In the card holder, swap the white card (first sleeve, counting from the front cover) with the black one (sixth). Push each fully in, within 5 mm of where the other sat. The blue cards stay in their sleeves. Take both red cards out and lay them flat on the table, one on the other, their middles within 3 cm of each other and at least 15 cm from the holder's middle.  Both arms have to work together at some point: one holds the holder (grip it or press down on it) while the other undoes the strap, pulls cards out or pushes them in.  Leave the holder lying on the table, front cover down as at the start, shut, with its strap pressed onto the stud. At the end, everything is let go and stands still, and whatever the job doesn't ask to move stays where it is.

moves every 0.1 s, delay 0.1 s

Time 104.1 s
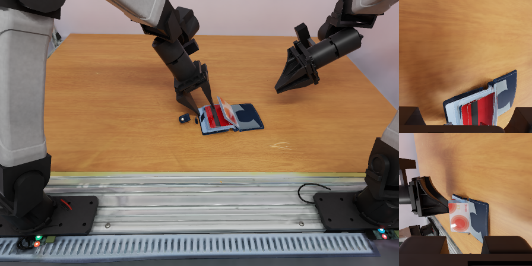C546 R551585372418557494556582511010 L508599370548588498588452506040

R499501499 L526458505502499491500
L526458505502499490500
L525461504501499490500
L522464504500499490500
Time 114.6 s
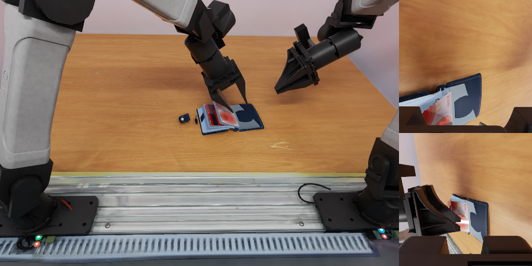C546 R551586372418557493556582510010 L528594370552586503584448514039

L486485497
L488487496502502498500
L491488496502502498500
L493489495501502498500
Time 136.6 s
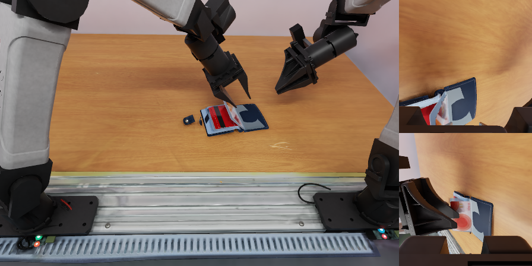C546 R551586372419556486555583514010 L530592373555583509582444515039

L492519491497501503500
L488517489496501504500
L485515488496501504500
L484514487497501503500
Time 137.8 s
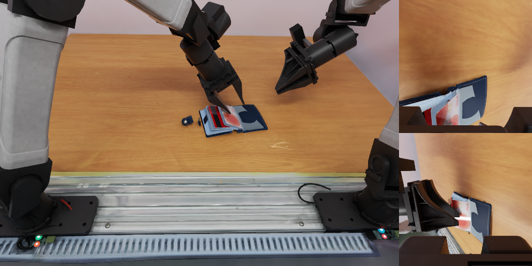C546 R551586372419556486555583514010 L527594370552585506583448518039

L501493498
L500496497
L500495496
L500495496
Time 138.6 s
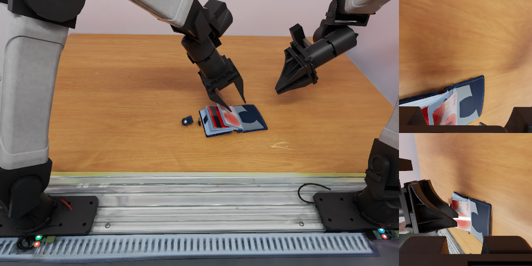C546 R551586372419556486555583514010 L527594370552585506584448517039

L501494500
L501494501
L501495501
L501497501
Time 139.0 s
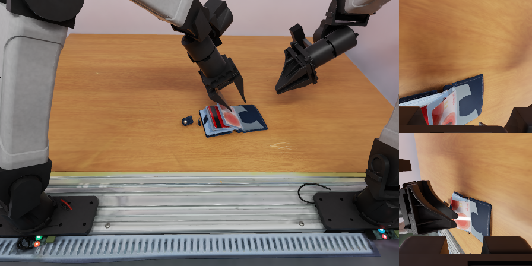C546 R551586372419556486555583514010 L527593370552585506584448516039

hold
hold
hold
L504503500499500502500
L509506499499500504500
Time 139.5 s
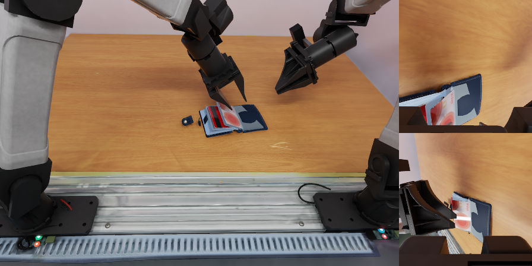C546 R551586372419556486555583514010 L527592370552585507584448516039

L513509499499501506500
L513518498497501509500
L506530498496500509500
L500537499496499507500
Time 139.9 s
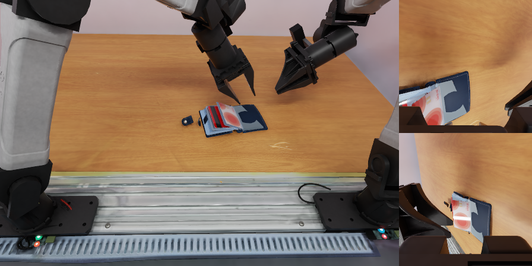C546 R551586372419556486555583514010 L532588370550586507585449513039

L495533499496498506500
L495528499496498504500
L496528498496498504500
L495530497495498504500
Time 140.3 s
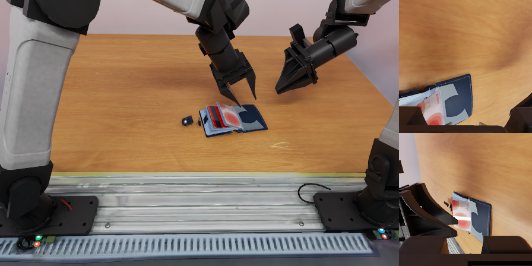C546 R551586372419556486555583514010 L533590370549587508586451513039

L494533496495498505500
L493536496494498505500
L492538495494498505500
L491540493493499506500
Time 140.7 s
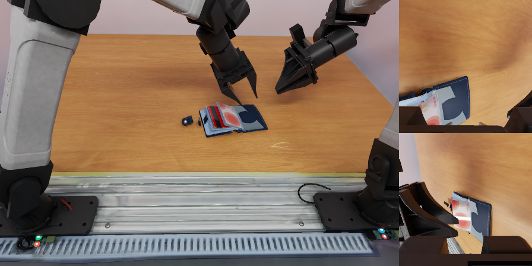C546 R551586372419556486555583514010 L534590371550586509585449512039

L493538493493499506500
L496536494493498506500
L498533494494499505500
L501530495495499505500
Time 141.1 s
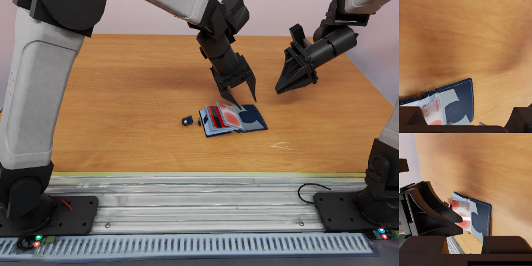C546 R551586372419556486555583514010 L534593371549587508586451512039

L503527496495498504500
L505525498495498504500
L505523499496498503500
L505523500496498503500
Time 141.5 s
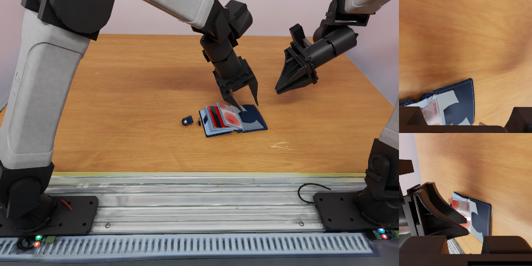C546 R551586372419556486555583514010 L536595371548587507587452512039

L502519498495498504500
L500514498495497504500
L499510498495497504500
L499507498496497503500
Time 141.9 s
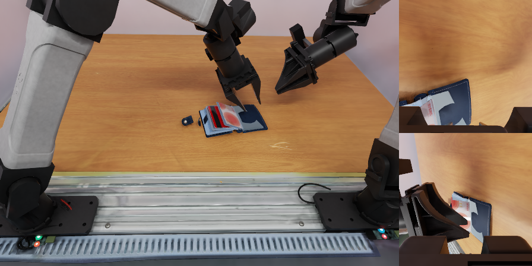C546 R551586372419556486555583514010 L537594371547588507587452512039

L493503498497498500500
L486500496497498498500
L480495495497498495500
L477489493497499493500
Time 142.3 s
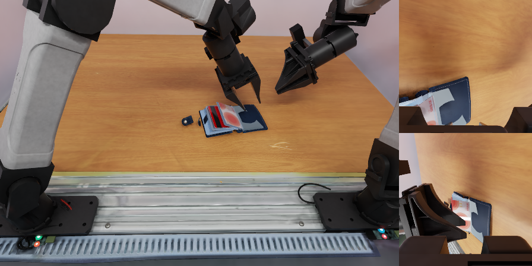C546 R551586372419556486555583514010 L536593370548587507586451512039

L481492497497499495500
L487500497496499498500
L493507496496500500500
L493512494496500501500
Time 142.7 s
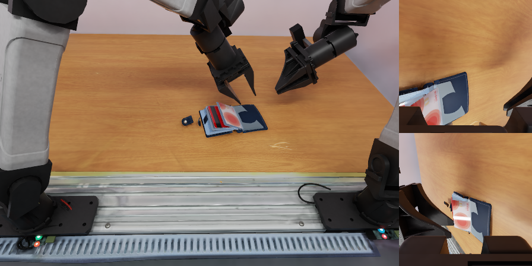C546 R551586372419556486555583514010 L532587370553584509583446513039

L493512495496500501500
L493512495496500501500
L495509497497500500500
L496505499
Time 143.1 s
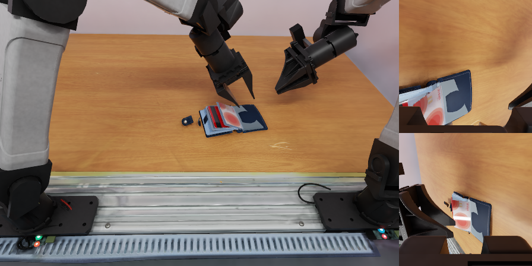C546 R551586372419556486555583514010 L531589369553585507584447514039

L497504500
L499502500
hold
hold
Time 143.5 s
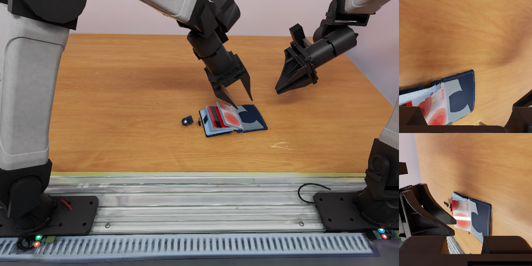C546 R551586372419556486555583514010 L531590369553585506583447514039

hold
L496505500500500500487
L492509499500500501487
L487511498499500501483
L487510499500500500491
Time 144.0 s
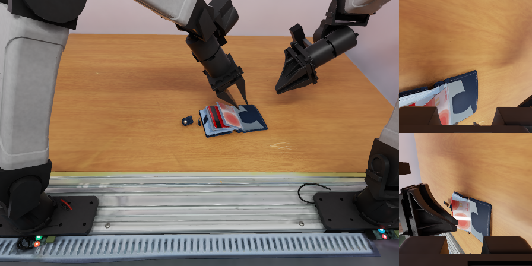C546 R551586372419556486555583514010 L529593368553585505584447515020

L488507499501500500481
L488505498501501499491
L493503499
L496503500
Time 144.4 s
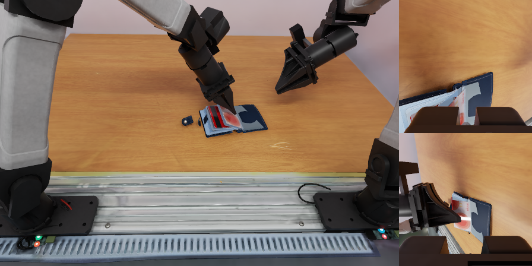C546 R551586372419556486555583514010 L525597368552585505584448516000

L498503500
L498505500
L498506500
L497509500
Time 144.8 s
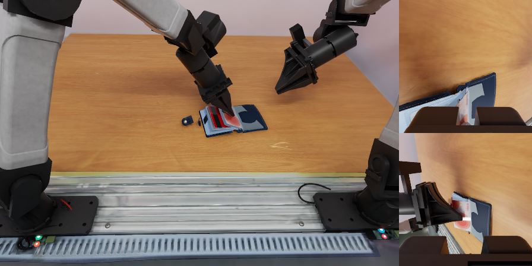C546 R551586372419556486555583514010 L524599368554584505583446515000

L495509499
L492509499
L490509498500499503500
L488509498500499504500
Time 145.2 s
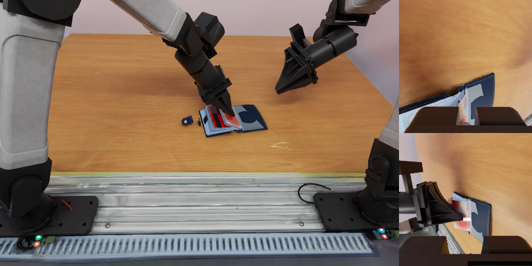C546 R551586372419556486555583514010 L525599368556583505582444514000

R493505502500500502500 L485509498500499504500
R485510503500500504500 L483510498500499504500
R479514504499499506500 L482510498500499505500
R475515503496499507500 L481511498500500505500
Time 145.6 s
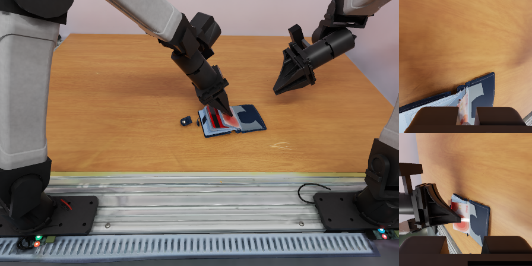C546 R549587373418555487553583517010 L523599367557582506581443514000

R474518504494500507500 L481511498500500505500
R475521503493500507500 L480512498500500505500
R475521502492500507500 L483508499500499506500
R475520502492500507500 L487504499500499506500
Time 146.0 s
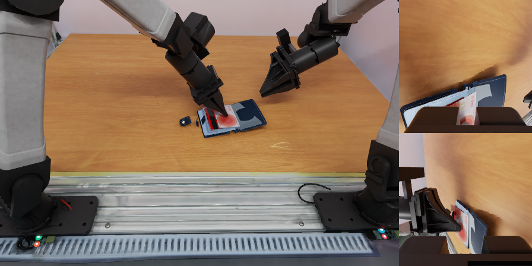C546 R542591375415550486547586519010 L520598367557582505581443514000

R478518499492500505500 L490500499500500505500
R480515496492501503500 L492497500501500504500
R483513495493501502500 L500496502501500503500
R486512495493501501500 L506495504502499503500
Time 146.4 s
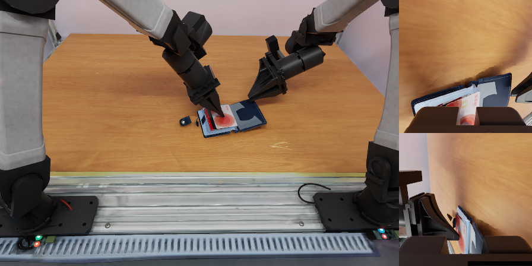C546 R535595376412546485543588519010 L518598366555584504582445515000

R489511495493501500500 L510493505502499502500
R492510496494501500500 L510493508503499501500
R493510496494501500500 L512494507
R493510497495500500500 L513496504
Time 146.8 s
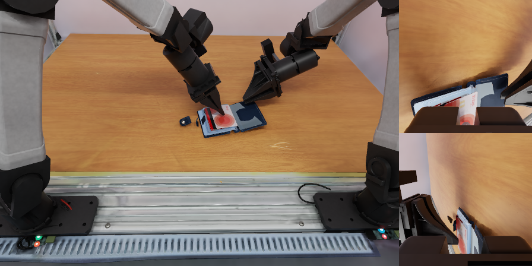C546 R533596375412545485543589517010 L518597367554584505583446515000

R492511497496500500500 L515496504
R491511497496500500500 L515498504
R492511496495500500500 L513500504
R494510496495500500500 L509504502499498503500
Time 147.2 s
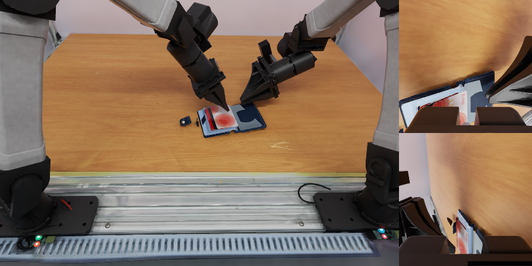C546 R531597375412545485543589517010 L521594368555583506582444513000

R496509497496500500500 L506508501498498503500
R497509497496500500500 L506508502498499503500
R498509497496500500500 L506508502499499503500
R498509497496500500500 L506507502499499503500
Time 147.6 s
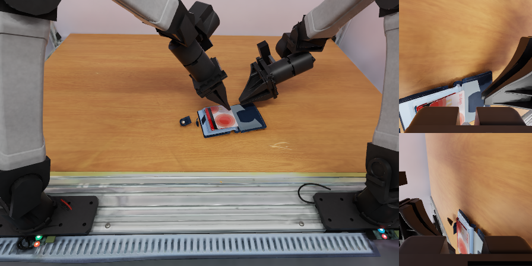C546 R530597374412545484543589516010 L521594368555583506582445514000

R498508498497500500500 L504505501
R499506498 L502503501
R499503499
hold
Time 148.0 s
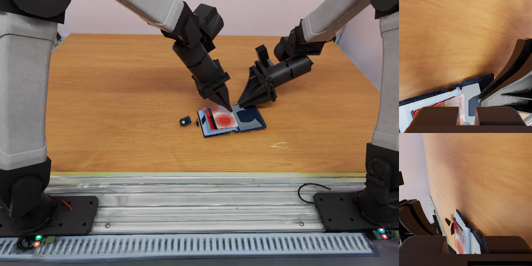C546 R529599374412545483543589513010 L523595368553585506583447515000

hold
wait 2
R498501499 L503504499
R496502498 L507508498
R494502497 L506507498
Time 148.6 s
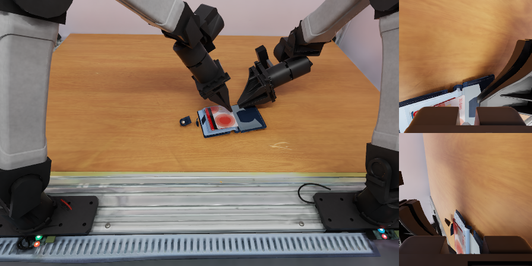C546 R529600374412545483543589514010 L523596368552585506584447515000

R494501497 L504503500
R494501498 L502499503
R494501499 L502498503
R494501499 L502500503
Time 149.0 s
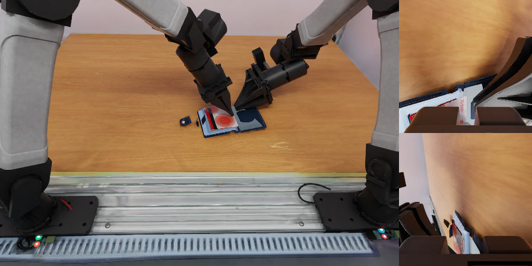C546 R527601373412545483543589514010 L524598367552586504584448515000

R494501499 L502503503
R496500499 L500506502
R498500499 L499509500
L498510499
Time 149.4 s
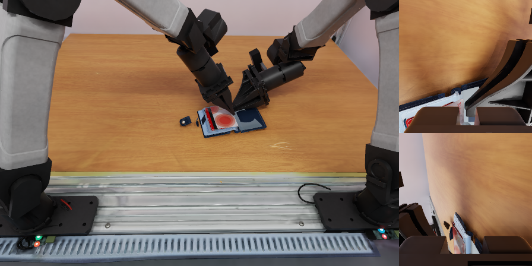C546 R525602372412544483542590514010 L525598368553585506583447514000

L497511498
L496512497
L495514496
L494513495
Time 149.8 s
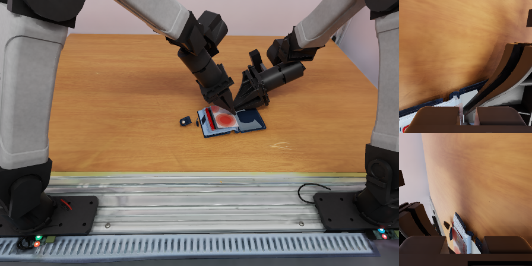C546 R525602372412544483543590513010 L526599369554584507583446514000

L494513495
L494512495
L494512495
L494512495
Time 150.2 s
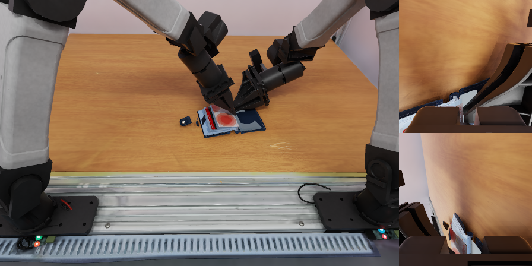C546 R525602372412545483543589513010 L526599369554584507583446514000

L494512495
R500498500 L493511495
R500497500 L493510495498500502500
R499497500 L493510495498500503500
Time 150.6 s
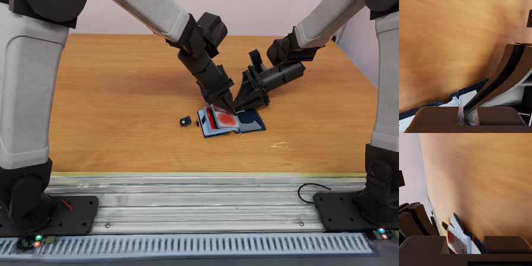C546 R525602372413546483544589513010 L526600369555583507582445514000

R499497500 L493509495498500503500
R499497500 L493509495498500503500
R499497500 L494508496499500503500
L497504498
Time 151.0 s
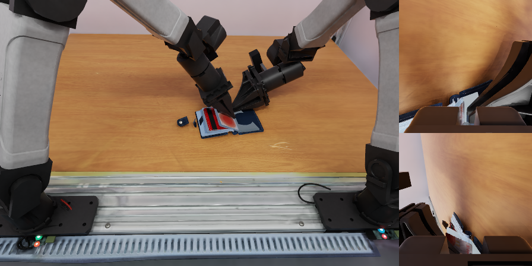C546 R525602372412544483543589513010 L525601368554584506582445515000

hold
L498501501
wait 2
R504501502501500495500 L500498500
R508500502502500491500 L501494501
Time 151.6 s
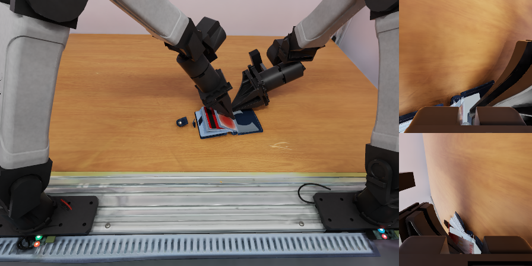C546 R525601372412544483542590512010 L525602368554584506583446515000

R507502504503500492500 L502491502
R504502509506500495500 L504488503
R502502511507500498500 L503483503
R500503511507500499500 L502478504
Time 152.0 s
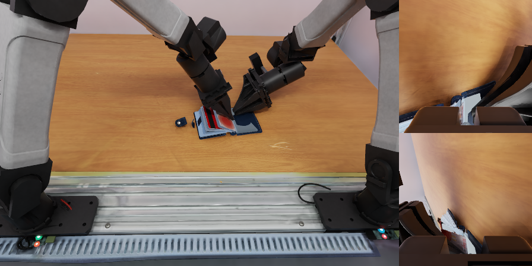C546 R526603370415549481548587508010 L524602367552585504584448516000

R500505510506499499500 L502474504503501497500
R500506508504499499500 L502469505503501496500
R500505507504499499500 L497469505504501495500
R500505507504500499500 L494470505505501494500
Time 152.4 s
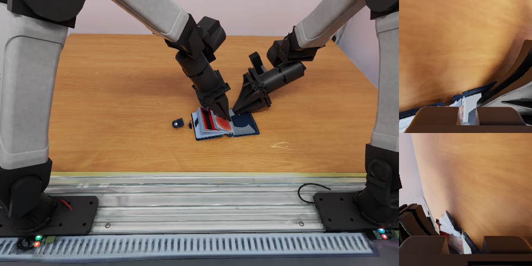C546 R526603371415549482548587511010 L522602365549587502586452517000

R500505507504499499500 L489471506505500494500
R501505506 L486471507505500493500
R501505505 L492476508505500493500
R500504505 L497480509506500493500
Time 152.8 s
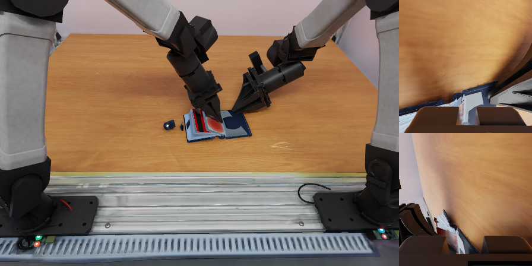C546 R526604372415550483548587512010 L517601364547588501587453517000

R500504505 L502485509506500493500
R500504505 L501488509505500494500
R500503504 L502491509504500494500
R501503501 L502493508504500495500
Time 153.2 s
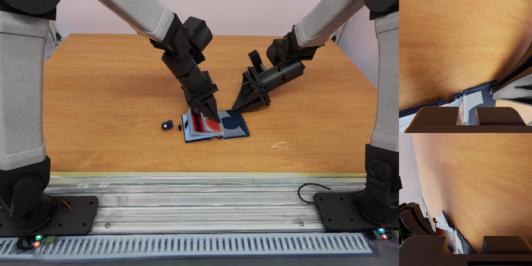C546 R526604373415550483548586514010 L515601363550586502585450516000

R501503501 L502496508504499496500
R501503500 L501499508504499498500
R501503500 L498498508504499499500
R501503500 L495497508503499499500
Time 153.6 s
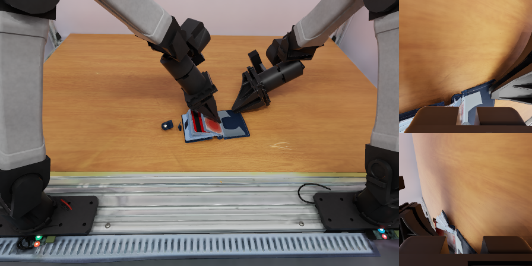C546 R526604373415550483548586514010 L516601363553585502584447515000

R501503500 L493497507503499499500
R501503500 L490497507503498500500
R501502500 L488497507503498500500
R501502500 L486497506503498501500
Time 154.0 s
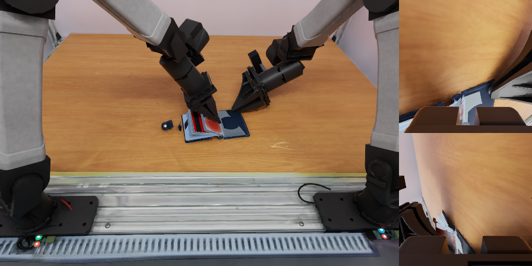C546 R526604373415550483548587514010 L516601363555584502583446515000

R501502500 L485497507504498501500
R501502500 L483497507504498502500
R501502500 L486495508504498502500
R501502500 L489493508503498502500
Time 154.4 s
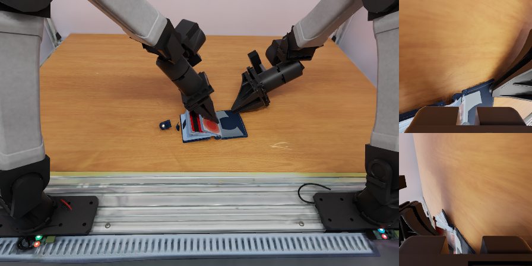C546 R526604373415549483547587514009 L514601363556583502582445514000

R501502500 L491491509503498502500
R501501500 L492489509503498502500
L494486509504498501500
L495483510504498501500
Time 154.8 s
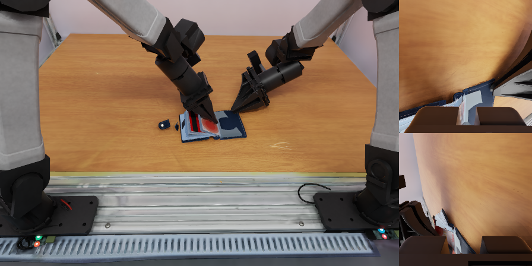C546 R526604373415549483547587514009 L514601363555584502583446515000

L497481511504498501500
L499479512505498500500
L505479513506499499500
L509479514506499498500
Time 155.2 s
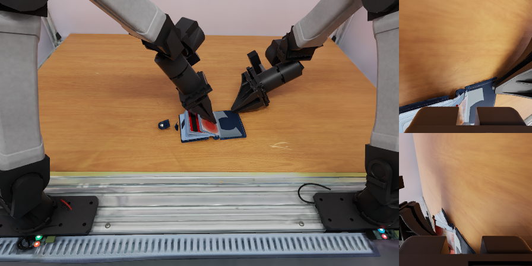C546 R526604373415549483548587514009 L512600362553585500584448516000

L513480515507499497500
L513480516507499497500
L514480516506498497500
L517480517506498496500
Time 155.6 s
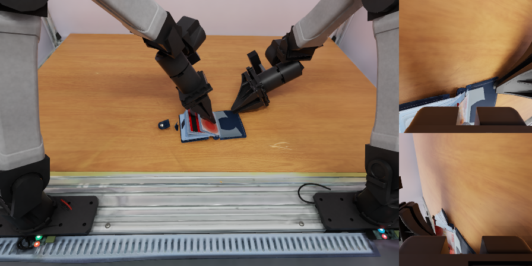C546 R526604373415550483548587514009 L512600362550586500585450517000

L520480517506498495500
L523480518506498495500
L522479516506498494500
L520478515505498494500
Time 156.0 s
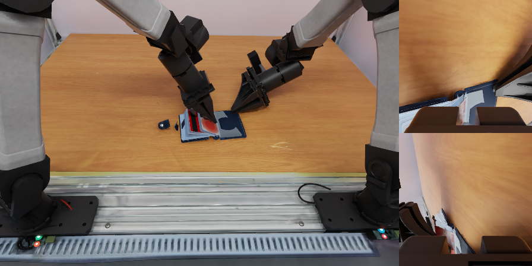C546 R526604373415550483548587514009 L513601363548588501586452516000

L517478514505498493500
L518477514504498493500
L518477514504498493500
L518477514504498493500
L516479511504499493500
